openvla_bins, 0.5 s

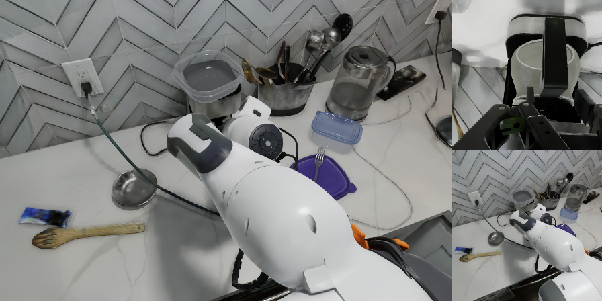R -5 -61 872, -23 -13 96, -95 26 -19, 47. Camera 801, 1 -62 -78

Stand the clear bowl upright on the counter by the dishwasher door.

120 111 78 113 130 110 139
